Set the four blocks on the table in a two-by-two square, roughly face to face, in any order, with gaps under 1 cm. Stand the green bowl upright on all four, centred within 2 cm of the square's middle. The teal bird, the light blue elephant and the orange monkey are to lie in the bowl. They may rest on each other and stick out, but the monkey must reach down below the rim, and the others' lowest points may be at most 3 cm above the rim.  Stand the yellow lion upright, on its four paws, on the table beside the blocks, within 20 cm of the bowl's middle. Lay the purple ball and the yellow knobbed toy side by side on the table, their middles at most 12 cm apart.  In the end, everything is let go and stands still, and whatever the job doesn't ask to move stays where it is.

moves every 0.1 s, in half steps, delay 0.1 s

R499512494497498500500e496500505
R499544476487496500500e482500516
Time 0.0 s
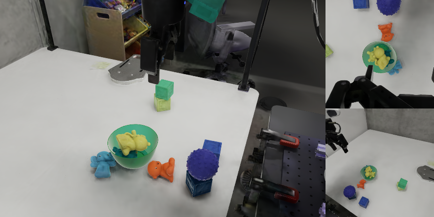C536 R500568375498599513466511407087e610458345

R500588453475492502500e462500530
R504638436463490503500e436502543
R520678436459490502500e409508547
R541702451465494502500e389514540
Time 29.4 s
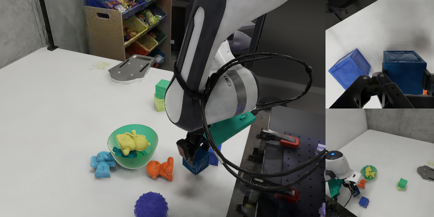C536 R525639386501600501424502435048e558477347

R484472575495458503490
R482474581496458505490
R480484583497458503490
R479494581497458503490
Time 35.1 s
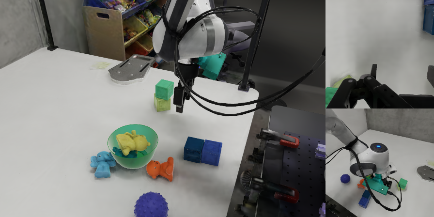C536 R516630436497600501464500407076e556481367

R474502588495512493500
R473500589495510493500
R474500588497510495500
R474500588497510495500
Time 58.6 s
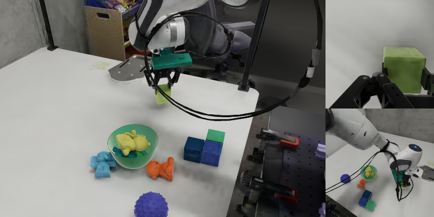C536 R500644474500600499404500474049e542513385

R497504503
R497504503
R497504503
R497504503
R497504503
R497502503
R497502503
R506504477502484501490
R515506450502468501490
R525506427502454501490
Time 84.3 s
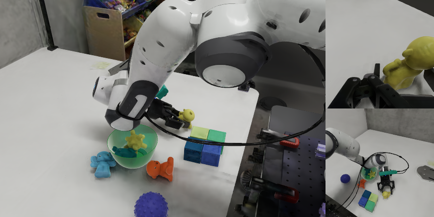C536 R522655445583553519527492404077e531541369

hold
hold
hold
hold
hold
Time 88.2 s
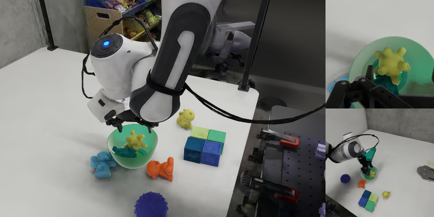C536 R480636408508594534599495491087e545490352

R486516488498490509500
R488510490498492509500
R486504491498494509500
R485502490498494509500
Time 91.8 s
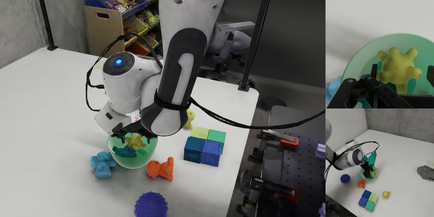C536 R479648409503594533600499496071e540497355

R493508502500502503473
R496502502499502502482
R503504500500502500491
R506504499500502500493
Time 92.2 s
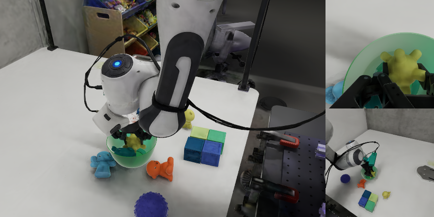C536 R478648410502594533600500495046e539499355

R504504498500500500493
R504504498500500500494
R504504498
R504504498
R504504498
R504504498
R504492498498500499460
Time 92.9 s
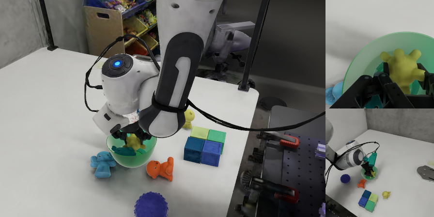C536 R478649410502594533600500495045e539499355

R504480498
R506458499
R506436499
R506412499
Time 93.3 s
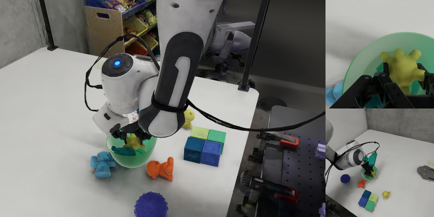C536 R477648410501594533600501494045e540498355

R510390498
R515376497
R521370494499496494490
R524396494501496493490
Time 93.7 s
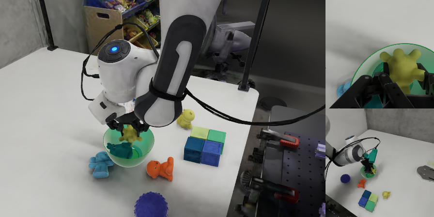C536 R475637411500594533600503493045e544493355

R526424491501494493490
R527450489499494492490
R526464493499494492490
R524466496501494493490
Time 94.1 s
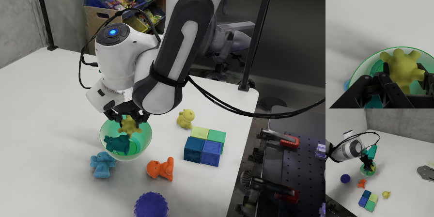C536 R476632410500594533600503493045e547487354

R521466497501494493490
R515464497501496496490
R508470496
R504480498
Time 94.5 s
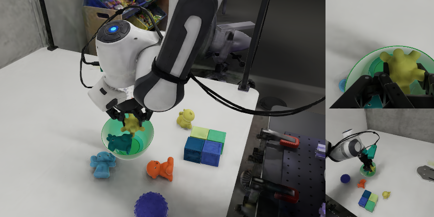C536 R478629410502594533600500495045e549485354

R503492500
hold
R500508503
R497508503
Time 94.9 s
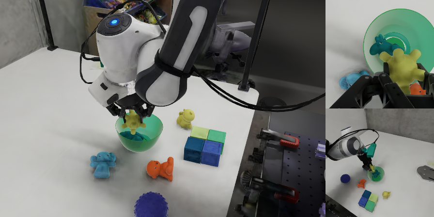C536 R479627410502594533600500495044e551483354

R496508502
R493506502
R493506502
R493506502
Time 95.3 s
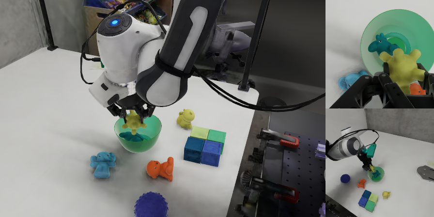C536 R479627409502594533600499495044e551484354

R493506502
R493506502
R492504504
R492502504
R493500502
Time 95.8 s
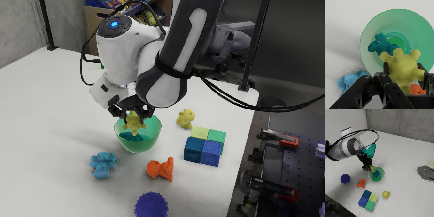C536 R479628410502594533600499495044e550484354

R494500501
hold
hold
hold
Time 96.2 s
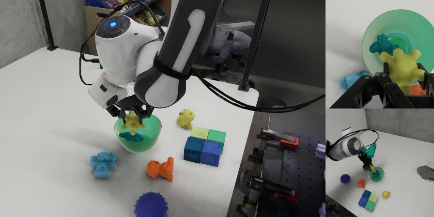C536 R478628410502594533600499495044e550484354

hold
R500482482495508493490
R498464465492516485490
R498468436487522478490
R496476411484526476490
R496492398483526473490
R501508396485528472490
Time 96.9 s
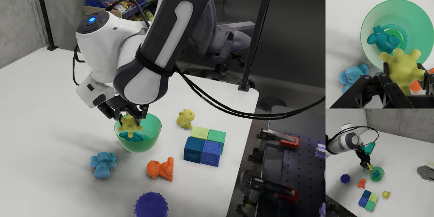C536 R477625401515595528598489485044e549485352

R498520399486528470490
R497528404487528471490
R496534405489528470490
R493534406489528470490
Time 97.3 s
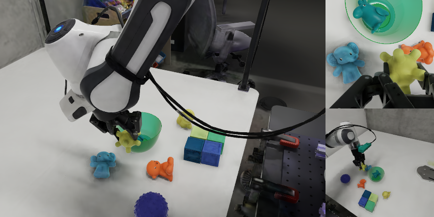C536 R477627388528594521594477475044e546489350

R491536404490528468490
R490536406490526468490
R491546411491526467490
R488554417491526467490
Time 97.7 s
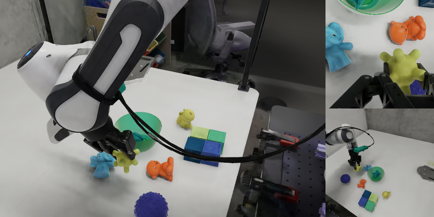C536 R476633374545589512585462464044e539500347

R490562434491524467490
R490564453493522471490
R491558467492520475490
R491538477491514482490
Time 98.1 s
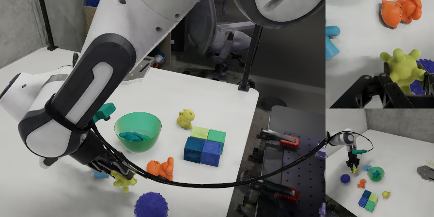C536 R476643367557582507575451456044e533514347

R493526481492510488490
R491518482492508494490
R495512481491508495490
R498508477491508495490
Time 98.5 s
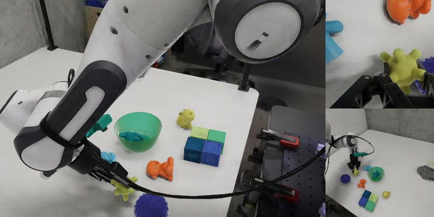C536 R475649368559580506573449455044e530523347

R501508480491508495490
R501508480491506495490
R503508481491506495490
R501506480491506495490
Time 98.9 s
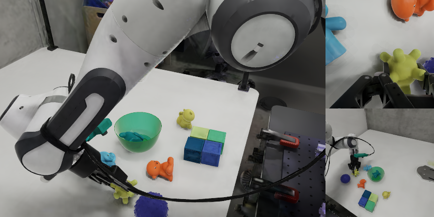C536 R475652367560580506573449455044e530525348

R501502480491506495490
R501502480493506496490
R501502480493506496490
R501502480493506496490
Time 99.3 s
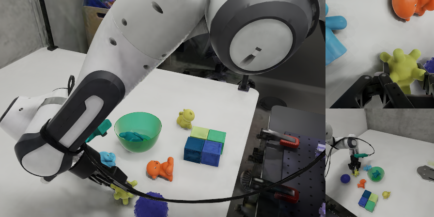C536 R475652367560580506573448455044e529526348

R501502480493506496490
R501500480493506496490
R501500480493506496490
R501500483494506498490
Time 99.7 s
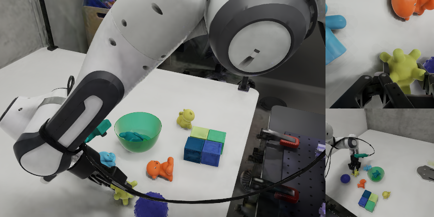C536 R475652366561579504571447455044e529527348

R500500487
R501500493
R499500494
R501500496
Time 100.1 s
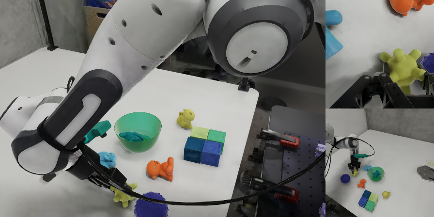C536 R475652365562579502570446454044e529528349

hold
hold
hold
hold
R502500501500498500533
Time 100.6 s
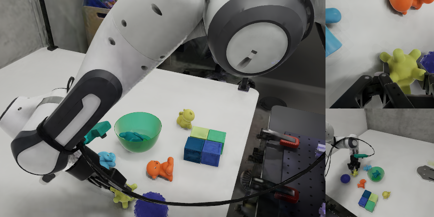C536 R475652365562579501570446454044e529528349

R502500501500498500533
R502500501500498500533
R500498503500498500526
R499496507502498501518
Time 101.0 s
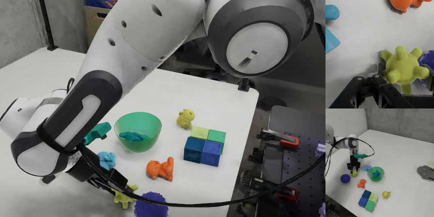C536 R475653364562578501570445455068e529528349

R498494509502498501509
R498494509
R498494509
R498494509
R499494507
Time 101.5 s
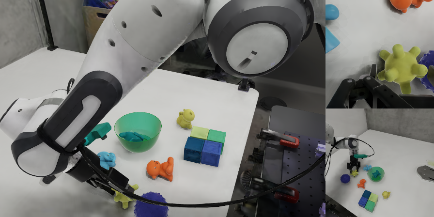C536 R475653364562578501570445454077e529528349

R499496504
R500496503
hold
R494486501
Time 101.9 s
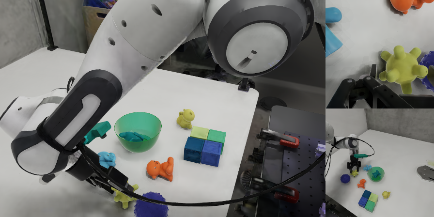C536 R475652365561579501570446454077e529528349

R486476501
R470456501
R457438501500500500500
R466420503505504509460
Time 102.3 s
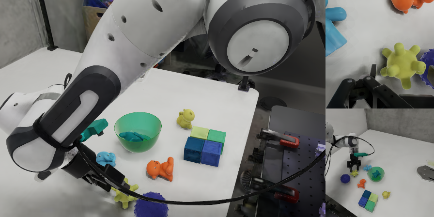C536 R472649365560580502572447454077e529526349

R475410505509508520460
R508420525513512529461
R541434542515514536470
R573452556513518537479
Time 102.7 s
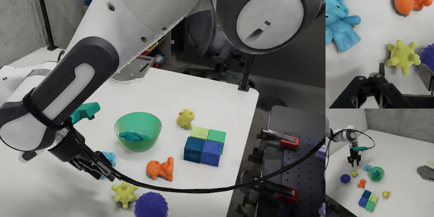C536 R464639368550587504577458451052e532517348

R594464563513518537488
R602472562512520536500
R601476560512520539500
R596478557511520540500
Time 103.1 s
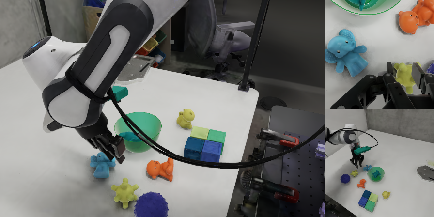C536 R471634380531595508580478443035e540497348

R590476554509518542500
R584476555508518540500
R579476553506518539500
R558480533503516528500
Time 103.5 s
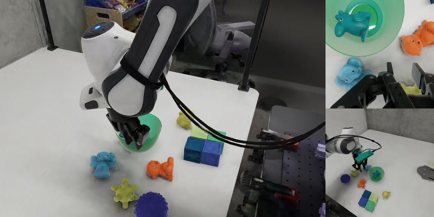C536 R483632393509599513577502437035e550484350

R551484529499514526500
R539486528499514526500
R535490529499512526500
R530494523499508520500
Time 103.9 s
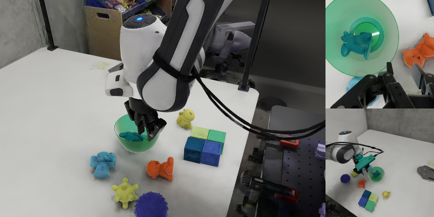C536 R490630399497599515572513431035e555479353

R523500516497504516500
R514506512497504513500
R508510509497502513500
R506512508497502510500
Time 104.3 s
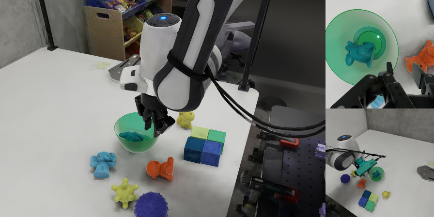C536 R493631402490598516569518430035e557478357

R506512508498502509500
R505514509498502509500
R504516511498502509500
R502516507498500506500
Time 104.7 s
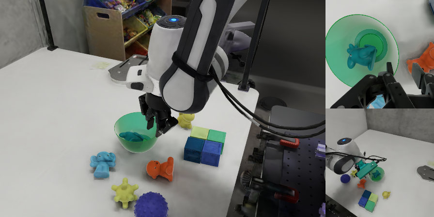C536 R494632404486598515567521429035e557478360

R501514506
R497512503
R494510501
R496510499
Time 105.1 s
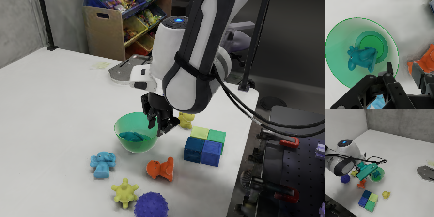C536 R495632404485598515567521429035e557479362

R496510502
R497510503
R496506505
R495504503
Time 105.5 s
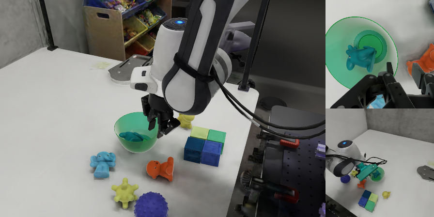C536 R495633404485598514567521429035e557479363

R493500502
R494500501
hold
hold
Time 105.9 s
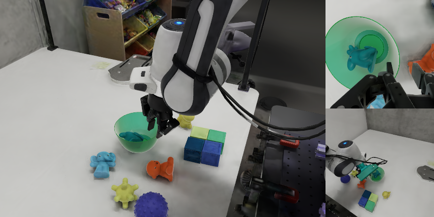C536 R494634404484598515567521429035e556480363

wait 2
R497520503
R493542505500502500500
R491554508
R491560511
R491550511
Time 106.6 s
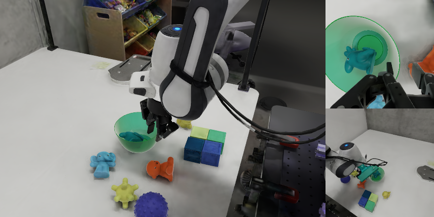C536 R494638404485598514567521428035e554483364

R491538508
R492520506
R492508504
R493500502500500503464
